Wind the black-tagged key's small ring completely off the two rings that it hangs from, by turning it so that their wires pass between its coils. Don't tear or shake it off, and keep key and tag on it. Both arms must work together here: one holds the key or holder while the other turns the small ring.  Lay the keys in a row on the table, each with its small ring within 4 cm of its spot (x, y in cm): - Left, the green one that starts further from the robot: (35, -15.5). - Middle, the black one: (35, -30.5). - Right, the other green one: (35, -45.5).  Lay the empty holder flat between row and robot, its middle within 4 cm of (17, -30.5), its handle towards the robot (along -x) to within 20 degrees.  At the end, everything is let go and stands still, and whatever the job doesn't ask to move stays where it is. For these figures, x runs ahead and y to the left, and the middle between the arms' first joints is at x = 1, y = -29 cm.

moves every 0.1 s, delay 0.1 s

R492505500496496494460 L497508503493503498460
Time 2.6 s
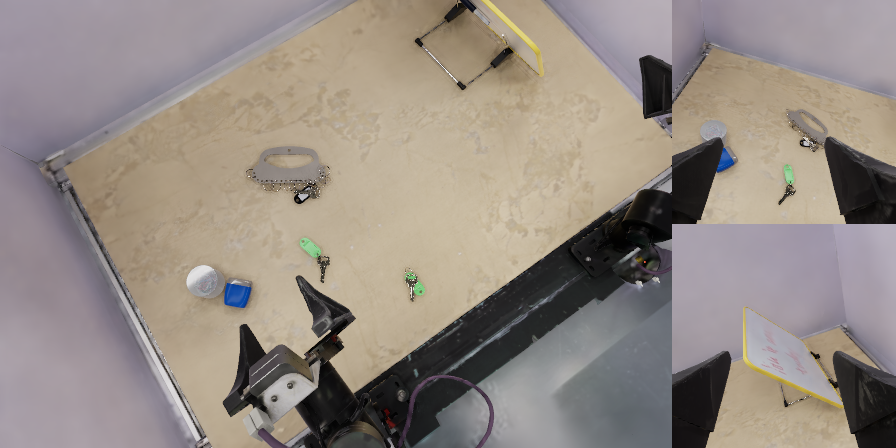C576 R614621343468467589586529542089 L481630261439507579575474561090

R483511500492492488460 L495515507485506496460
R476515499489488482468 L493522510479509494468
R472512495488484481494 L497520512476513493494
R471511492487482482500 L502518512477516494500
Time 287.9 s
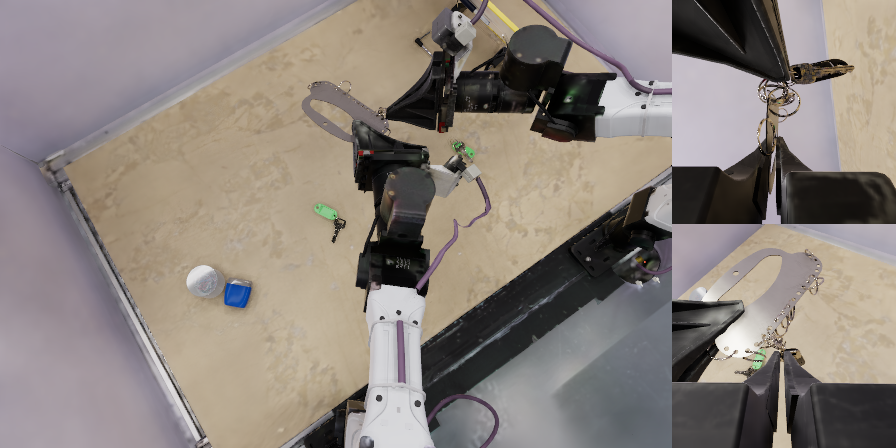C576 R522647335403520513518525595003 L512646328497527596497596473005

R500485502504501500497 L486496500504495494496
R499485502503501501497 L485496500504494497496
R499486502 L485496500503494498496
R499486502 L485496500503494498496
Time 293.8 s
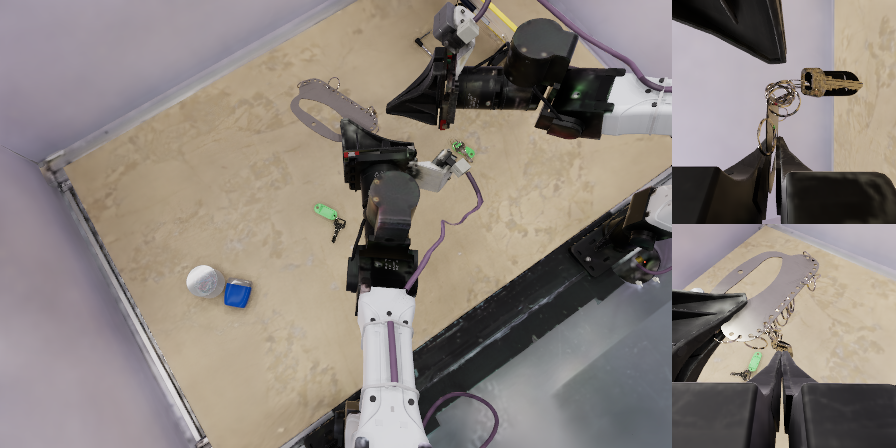C576 R521643335403520514518521596000 L507644329496522597504597478005

R500498499 L498499499502509502496
R500498499 L502500498502507502496
R500498498 L505500498502505501496
R500498498 L503501497501503501496
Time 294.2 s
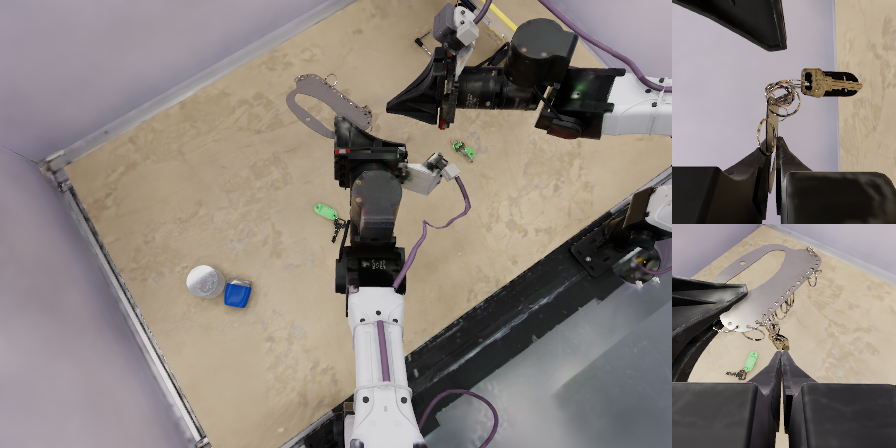C576 R521643335403520514518518597000 L506644330501522598501598478005

R500498499 L502501497
R500498499 L501502496
R500498499 L501501496
R500498499 L500500497
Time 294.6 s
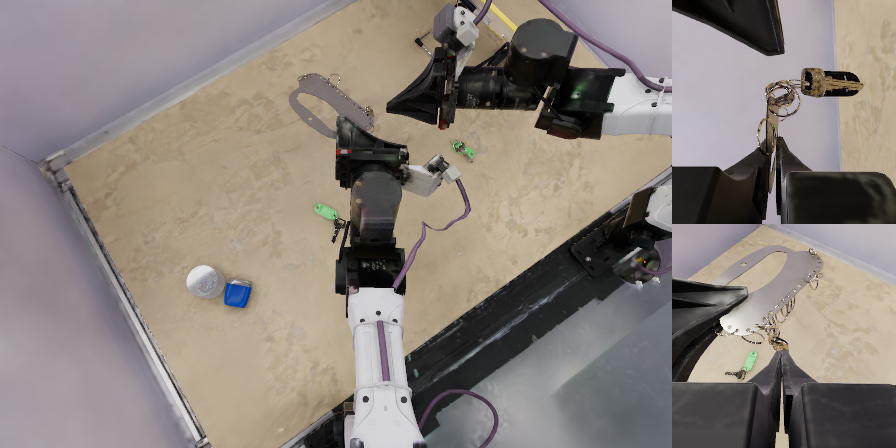C576 R521643335403520514518517597000 L506645329503522597500598478005

R500498499 L499496498
R500498499 L499493499
R500498499 L499495499
R500498499 L498498500
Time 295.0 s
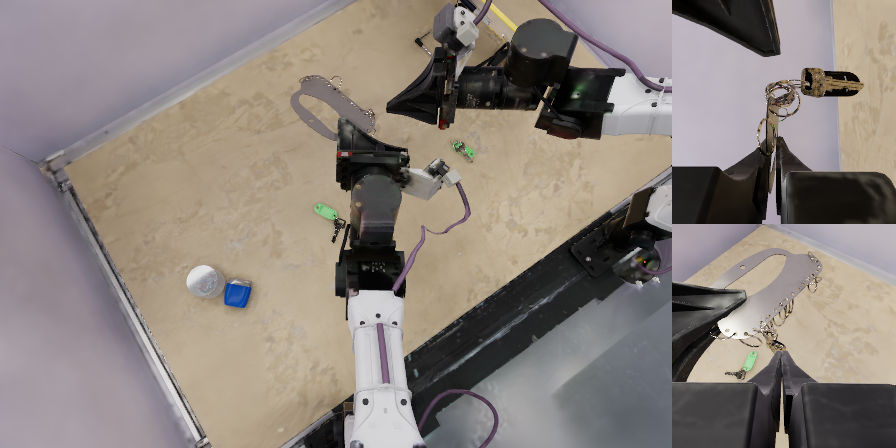C576 R521643335403520514518517597000 L507644329504521598499598479005

R500498499
L499502500
R500498499 L500502500
L500502500
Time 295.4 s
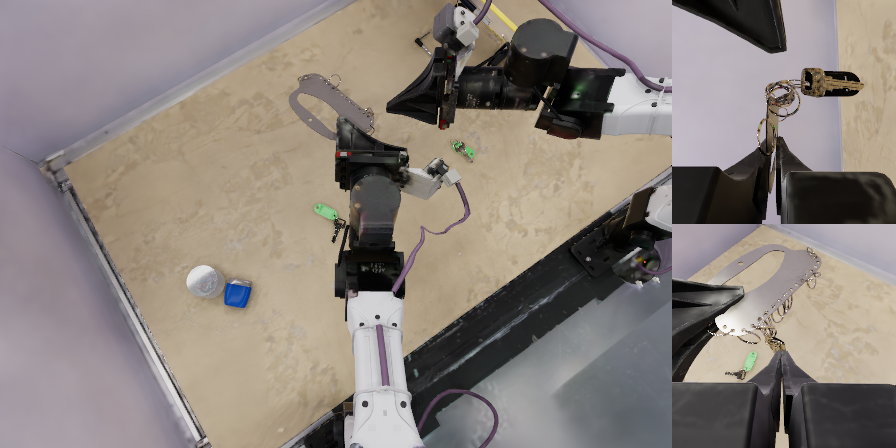C576 R521643335403520514518517597000 L506643329504520598499598480005

hold
L500502500
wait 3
R499500498499503503514
R499502497499507507510
R498503495499509509507
R497501495498511512500
R495495499499513514500
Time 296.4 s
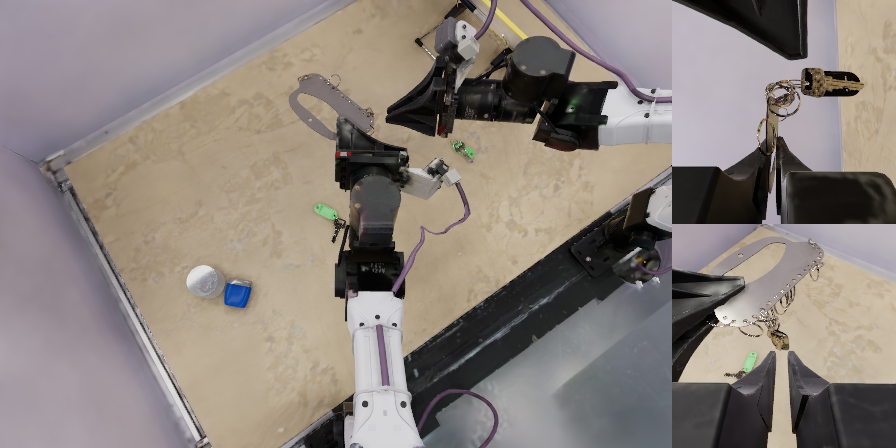C576 R522646333403517518520518596010 L506643329504520598499598480005

R495493501499514515500
R495494502498515515500
R495497503498515515500
R495502503497515514500
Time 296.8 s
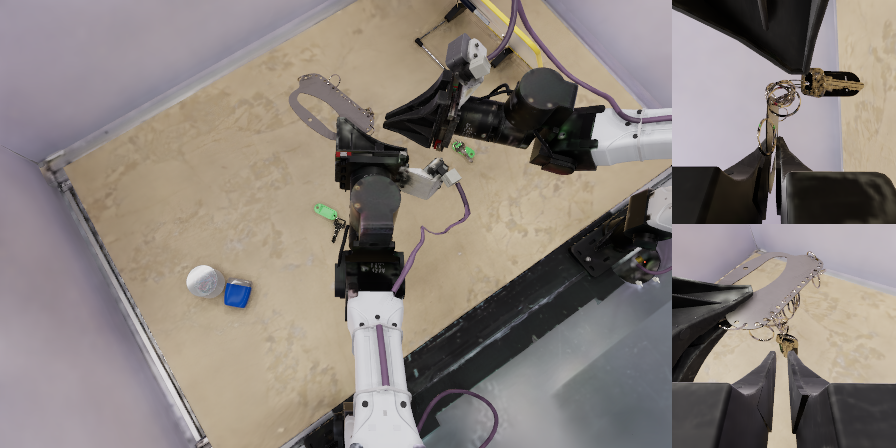C576 R521645331404504527527519594010 L506643329504520598499598480005

R495507504496515513500
R495508503496515512500
R496506503496515513500
R497504504497511510500
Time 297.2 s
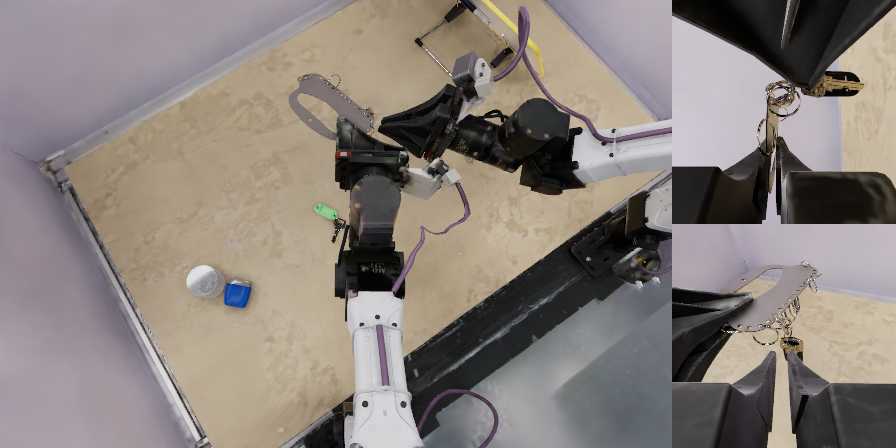C576 R520646330408494538535523591010 L506643329504520598499598480005

R499503505497508507500
R500502506497506504500
R500504505497504502500
R499509503497502500500
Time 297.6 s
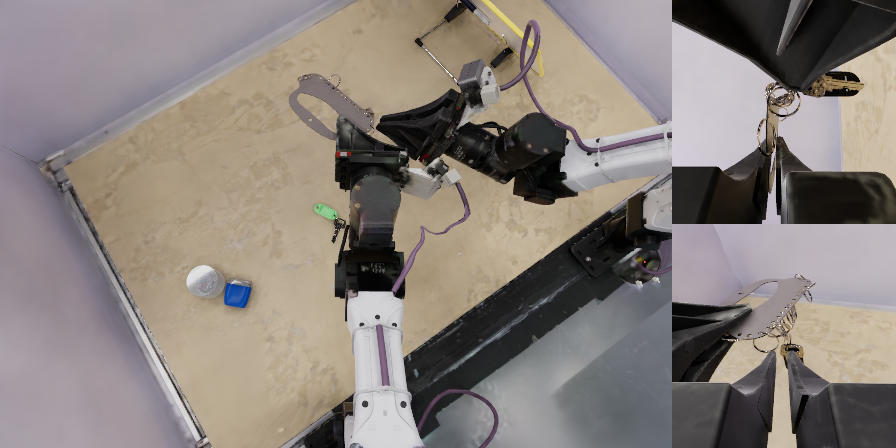C576 R519645330411487544540527588010 L506643329504520598499598480005

R498511501497501499500
R498511500498501498500
R498510500
R499506499
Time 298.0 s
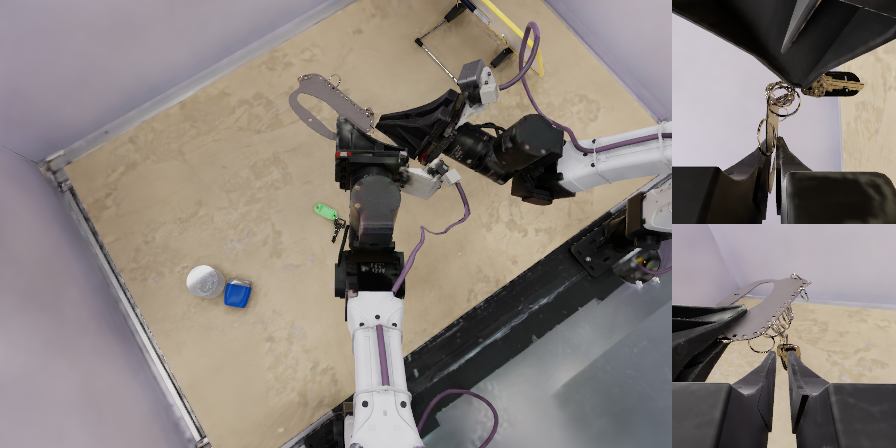C576 R519646331412487546541528587010 L506643329504520598499598480005

R500503500
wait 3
R498501500
R496501501
R495500502
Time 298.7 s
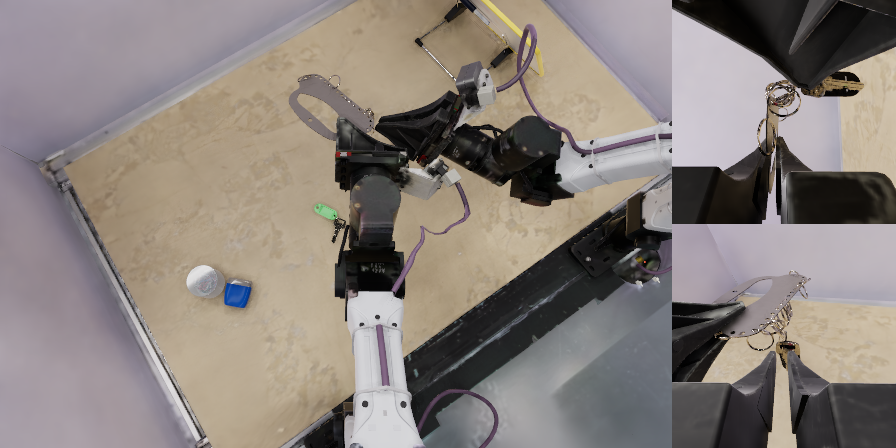C576 R519647331412488546541528586010 L506644329504521598499598479005

R494499502
R493495503
R492493503
R492491503
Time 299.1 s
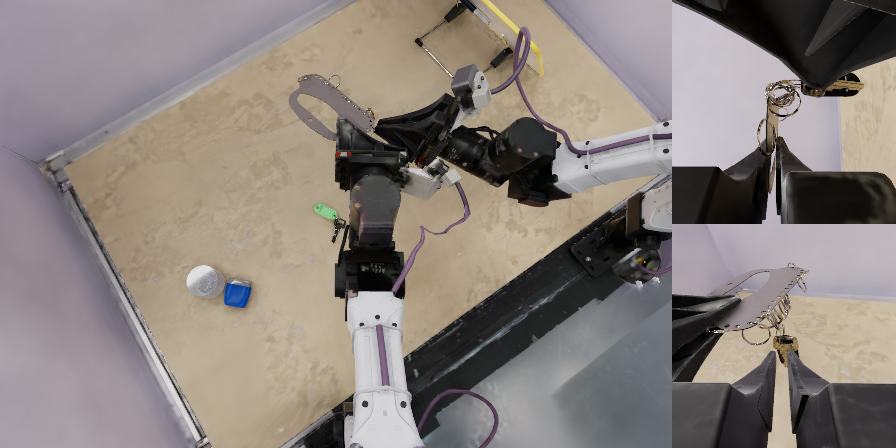C576 R519650331412490546542528586010 L506644329504521598499598479005

R493489503
R494488503
R494489503
R494489503
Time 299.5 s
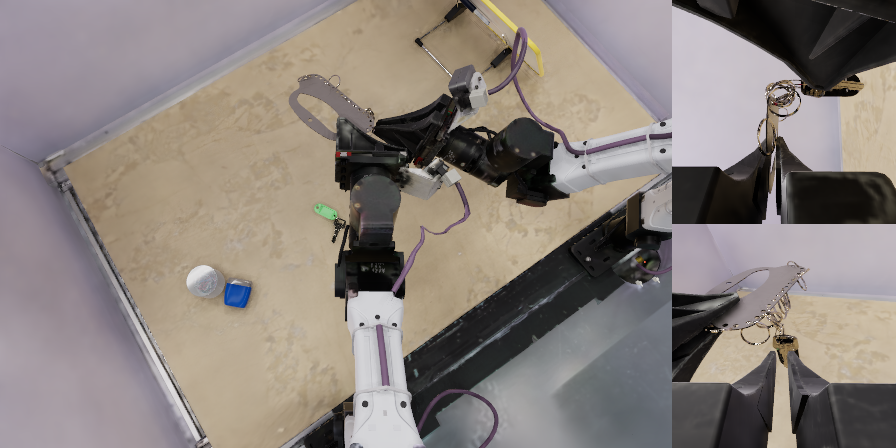C576 R518650331412490546542528586010 L506644329504521598499598479005

R495490503
R498495502
hold
hold
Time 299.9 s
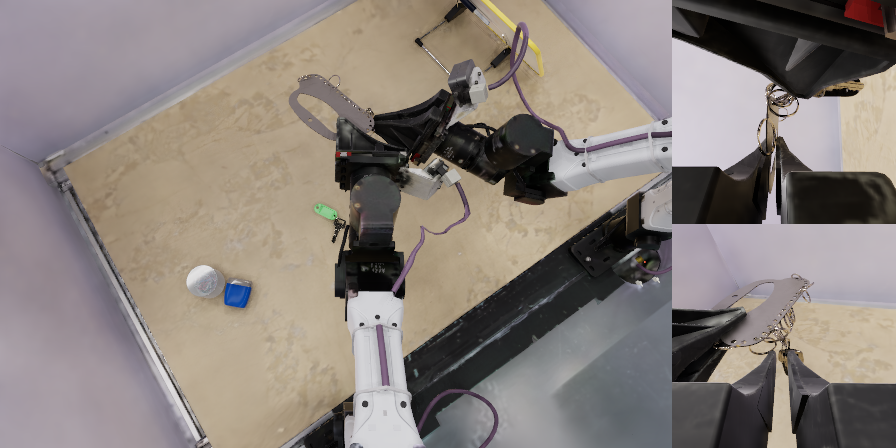C576 R517647331412488546541529586010 L506644329504521598499598479005

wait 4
R500498502
R500497503
R500497503
R500497502
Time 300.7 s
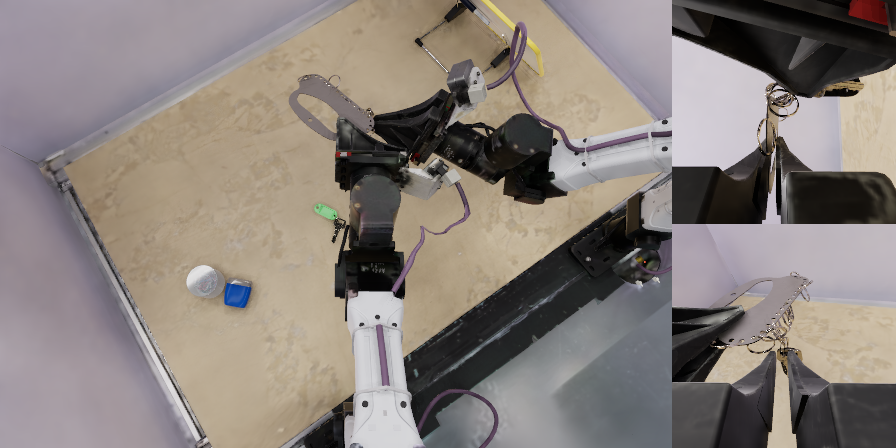C576 R517647332412489546542528586010 L506644329504521598499598479005

R500498501
R500498500
R500498500
R500498500
R500498500
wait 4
R500499500500500500489
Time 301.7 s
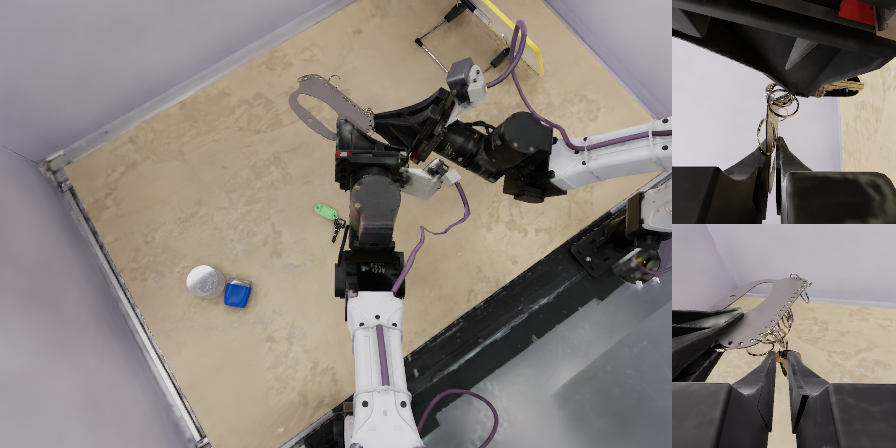C576 R516647332412489546542528586010 L506644329504521598499598479005

R500499500500500500489
R500499500500500500495
hold
hold
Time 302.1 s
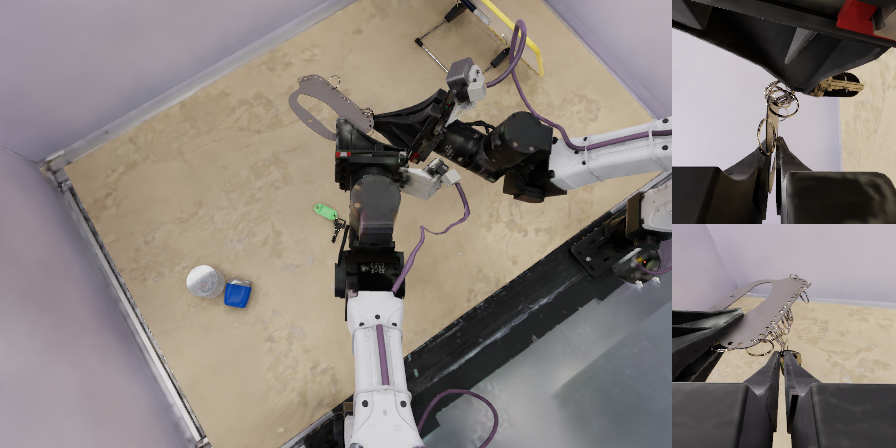C576 R516647332412489546542528586003 L506644329503521598499598479005

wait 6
R500499500500497498497 L497501501500502500496
R500499500500495495497 L494502501499504501496
R500499500501493492497 L492503502499506502496
R501498500501492491497 L491503501499507503496
R501499499501494493497 L493503501499505502496
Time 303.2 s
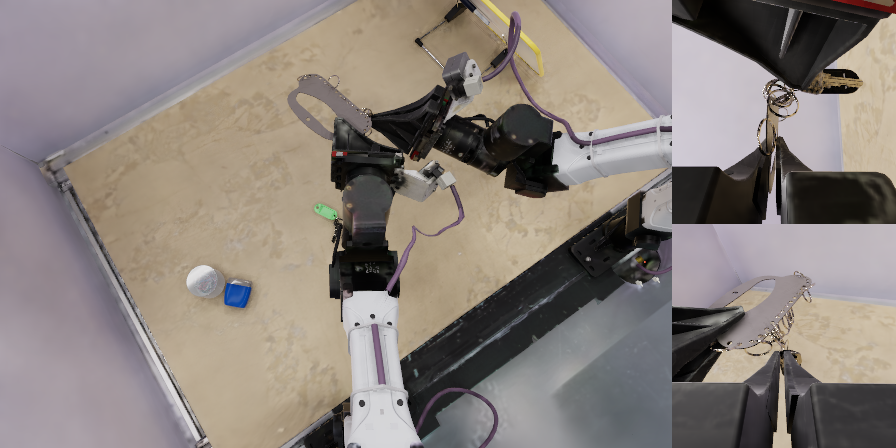C576 R516647332410493542539527588003 L505644329507521597498598479005

R501497499502493492497 L492503500501503499496
R501494499504493492497 L490504498502501495496
R501493499504493493497 L490503498503500495496
R502489500505493493497 L489501498504499493496
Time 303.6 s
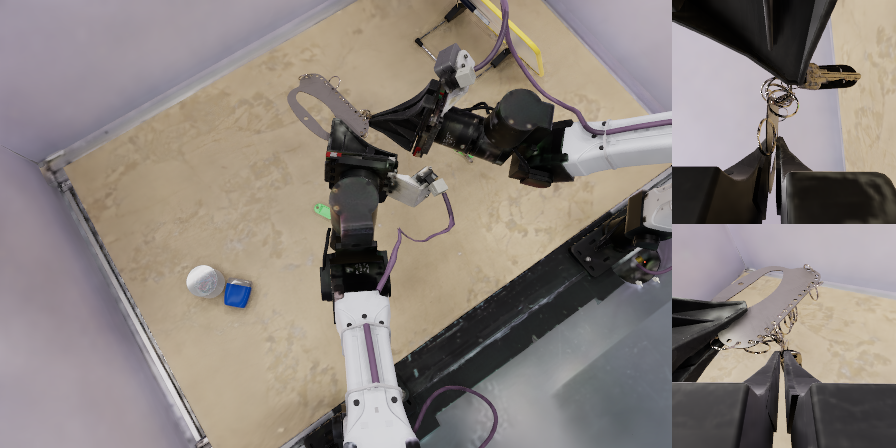C576 R516647332407500537536524590003 L505645329512521597497598479005

R502486500506492493497 L488501498505498491496
R502486501506494495497 L488501499505497492496
R502487501505496498497 L489501499504497494496
R503488501504498501497 L489501500502497495496
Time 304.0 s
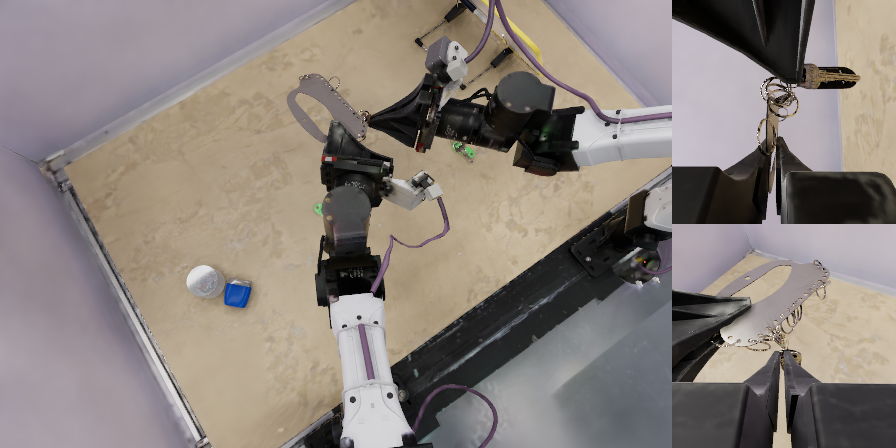C576 R515647332405508529530518594003 L504645328516516597502599483005

R503488502503500502497 L489501499501496496496
R502487502503500503497 L489499500501496497496
R502487503503501503497 L489499499501495497496
R502488503503501503497 L489500500500495498496
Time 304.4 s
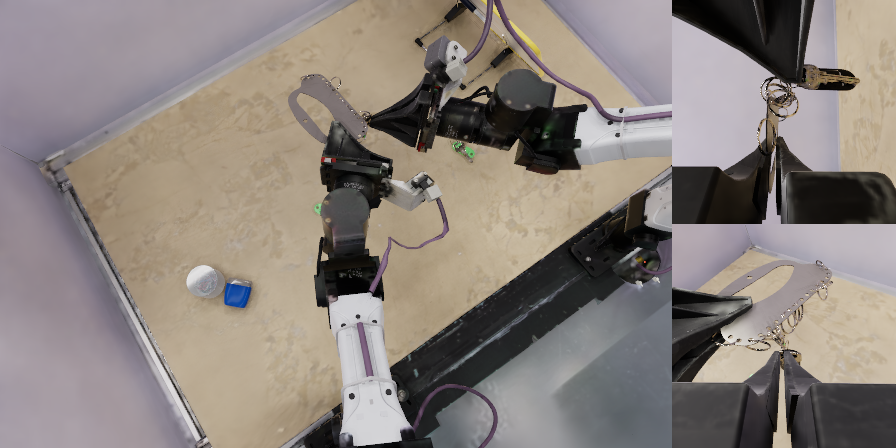C576 R516647332404509528529517594003 L504646328517515597503599484005

R501490502502501503497 L489501499500495499496
R501492502 L489503499499496500496
R501493502 L489504499498496500496
R500494502 L489505499498496500496
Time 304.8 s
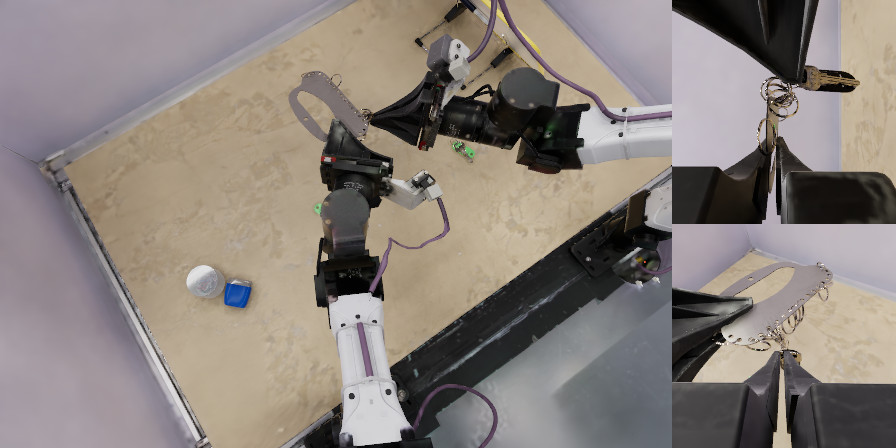C576 R516645332404508528529516594003 L504645328517513598505599486005

R500494501 L490504499498495500496
R500494501 L490504499498495500496
R500494501 L490504499498495501496
R500494501 L490504499498495501496
R500495501 L491504499498496501496
R500495501 L491504499498496501496
R500495501 L491504499498496501496
R500495501 L491504499498496501496
R500495501 L491504499498496501496
R500495501 L491504499498496501496
R500495501 L492504499498496501496
R500496501 L492504499498496501496
R501496501 L492504499498496501496
R501496501 L492504499498496501496
R500495501501497500497 L490506499500498496496
R500495501502494499497 L488508498501500491496
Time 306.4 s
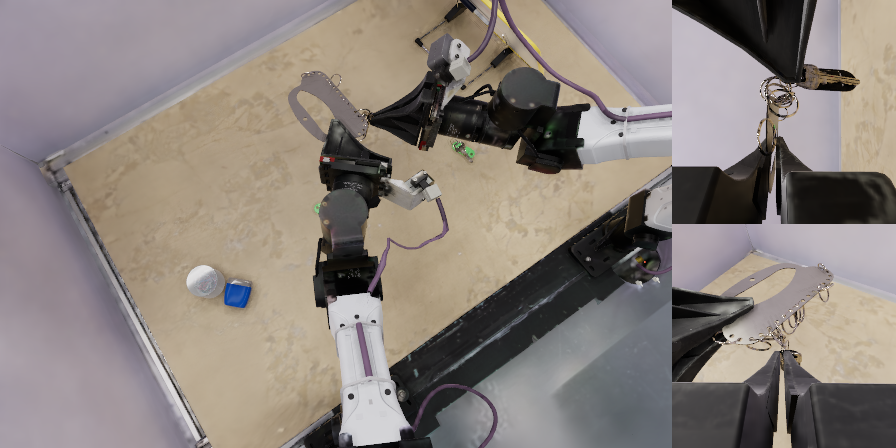C576 R516645332404507527528516595003 L504645328518513598506599486005

R500495501502493499497 L488509498501501490496
R501497502502492497497 L489512498502503487496
R502499503502492496497 L489515497502503485496
R502500503502494496497 L489515497501502487496
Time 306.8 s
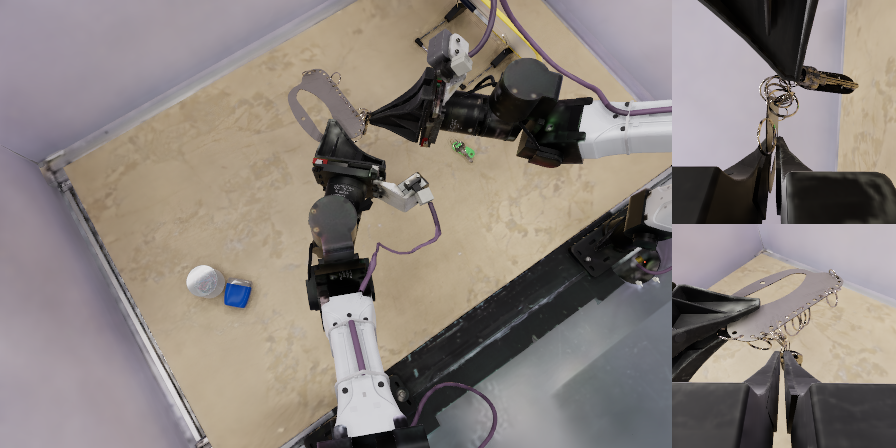C576 R515644331402507520521514597003 L503644328523506597514598490005

R502500504501497497497 L490513498499500491496
R502499505 L490511498497498495496
R502499506 L490511499497497497496
R503501507 L490512499496496498496
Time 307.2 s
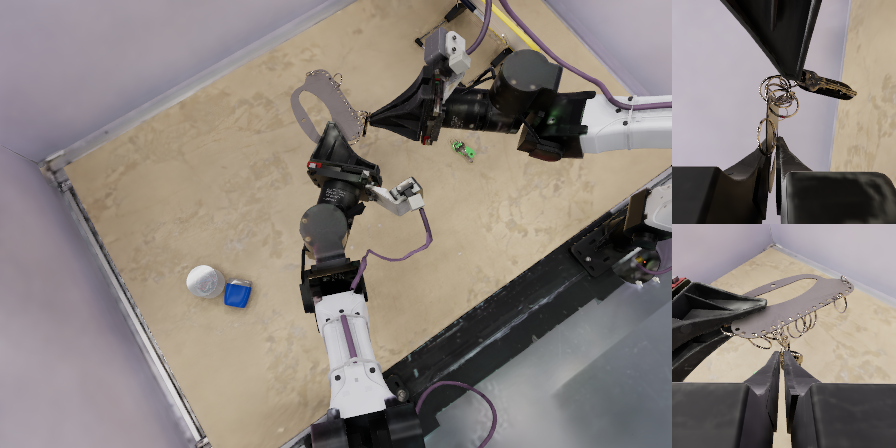C576 R515643330401508514515513598003 L503645328527501596522597493005

R503501507 L490512499496496498496
R503502507 L490512499496496498496
R503502507 L490512499496496499496
R503502507 L490512499496496499496
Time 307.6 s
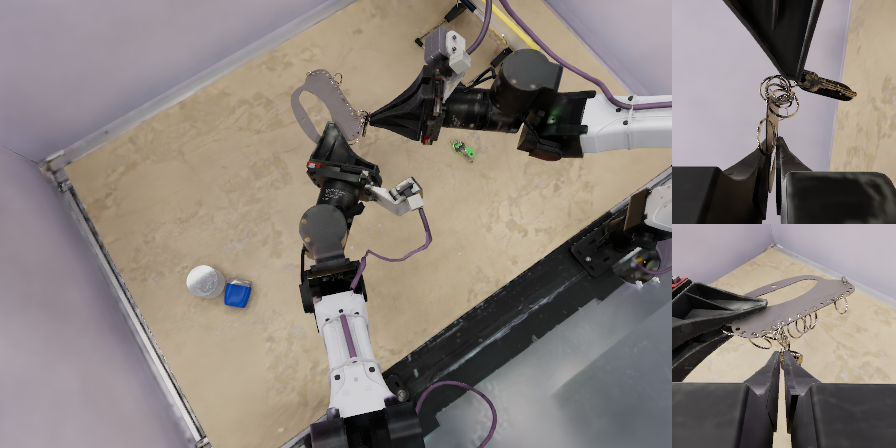C576 R515643330401508514515513598003 L503645328528501596523597493005

R503502507 L490512499496496499496
R503502507 L490512499496496499496
R503502507 L490512499496496499496
R503502507 L490512499496496499496
R503502507 L490512499496496499496
R503501507 L489512499496496500496
R502500507500502499497 L488512499496495500496
R502499507 L488512499495494500496
R502499507500503500497 L487512499495493500496
R502498507500503500497 L486512499495493500496
R502497507501504501497 L485512499495492500496
R501496507501504501497 L484512500495492500496
R501496507501504501497 L483512500495491500496
R501496507501504501497 L483512500495491500496
R501496507501504501497 L483512500495491500496
R501496507501504501497 L483512499495491500496
R501496507501504501497 L483512499495491500496
R501496507501504501497 L483512500495491500496
R501496507501504501497 L483512500495491500496
R501496507501504501497 L483512499495491500496
R501496507501504501497 L483512499495491500496
R501496507501504501497 L483512500495491500496
R501496507501504501497 L483512500495491500496
R501496507501504501497 L483512499495491500496
R501496507501504501497 L483512499495491500496
R501496507501504501497 L483512499495491500496
R501496507501505501497 L485511497494487503496
R501496507500506500497 L486510494494483506496
R501496507500506500497 L486510494494483506496
R501496507500506499497 L486509492494481507496
R501496507499507499497 L487508491494482508496
